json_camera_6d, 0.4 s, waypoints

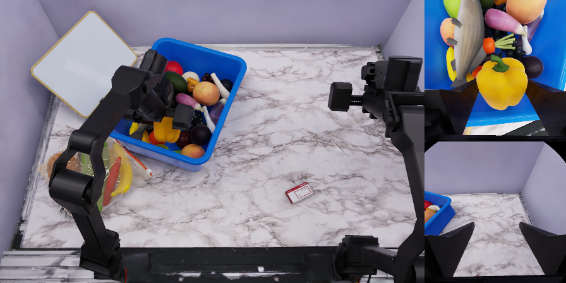R 355 -120 836, 3 -36 93, 100 4 -2, 86. L -127 -48 964, 21 33 92, 95 16 -27, 68. Camera 948, 0 -49 -87
{"right": {"position": [0.355, -0.120, 0.836], "rotation": [0.031, -0.931, -0.364, 0.999, 0.040, -0.016], "gripper": 0.086}, "left": {"position": [-0.127, -0.048, 0.964], "rotation": [0.238, -0.929, 0.283, 0.949, 0.161, -0.272], "gripper": 0.068}}

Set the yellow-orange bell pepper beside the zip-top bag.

{"right": {"position": [0.355, -0.120, 0.836], "rotation": [0.031, -0.931, -0.364, 0.999, 0.040, -0.016], "gripper": 0.086}, "left": {"position": [-0.126, -0.034, 0.881], "rotation": [0.109, -0.901, 0.420, 0.949, -0.032, -0.314], "gripper": 0.028}}
